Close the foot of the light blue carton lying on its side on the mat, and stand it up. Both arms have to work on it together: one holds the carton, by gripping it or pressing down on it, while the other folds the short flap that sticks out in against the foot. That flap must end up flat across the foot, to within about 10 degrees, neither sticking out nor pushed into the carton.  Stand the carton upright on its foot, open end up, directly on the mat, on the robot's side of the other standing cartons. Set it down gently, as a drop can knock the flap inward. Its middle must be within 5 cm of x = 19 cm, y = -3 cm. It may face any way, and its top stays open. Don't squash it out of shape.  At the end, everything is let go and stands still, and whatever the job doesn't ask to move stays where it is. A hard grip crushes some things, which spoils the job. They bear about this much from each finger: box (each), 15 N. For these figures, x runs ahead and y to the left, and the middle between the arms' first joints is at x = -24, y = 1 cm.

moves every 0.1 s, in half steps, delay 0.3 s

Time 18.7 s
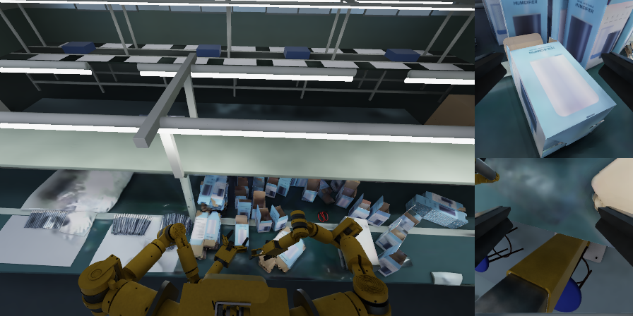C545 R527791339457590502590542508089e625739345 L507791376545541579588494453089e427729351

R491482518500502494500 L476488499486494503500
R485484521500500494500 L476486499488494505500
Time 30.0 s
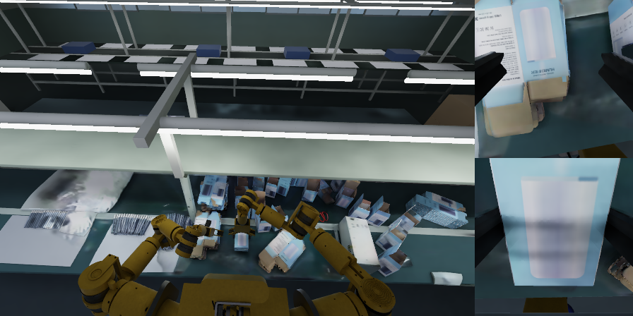C545 R508801371501600505600499496083e571715347 L464778373508591541598501478089e406728360

hold
hold
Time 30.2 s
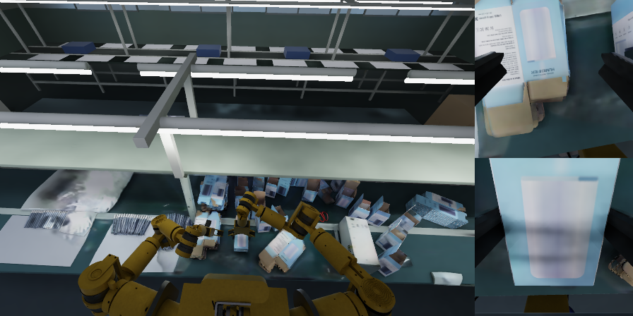C545 R508799370501600508600499496083e571715347 L464778373508591541598501478089e406728360

hold
hold
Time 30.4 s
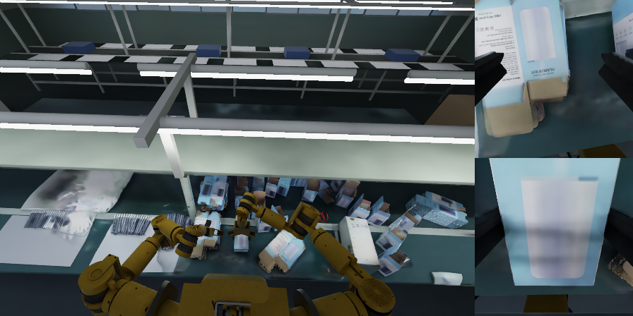C545 R507799369501600509600499496083e572716347 L464778373508591541598501478089e406728360

R502498504516498503500 L510494496502506498495
R502494506532494505500 L520488493506510496495
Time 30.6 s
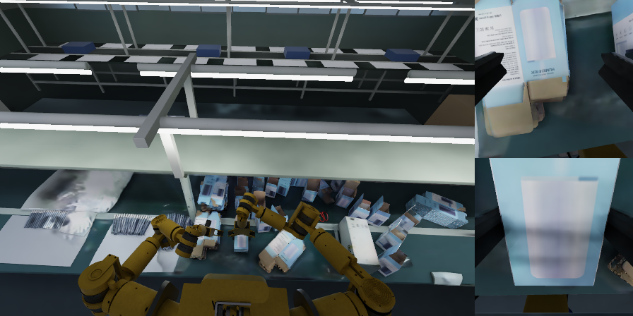C545 R507799369501600509600499496083e572716347 L464778373508591541598501478089e406728360

R504498504536490504500 L524488495506510496495
R502498504536492504500 L524488493506510498495
R502498504534492502500 L524488493508510498495
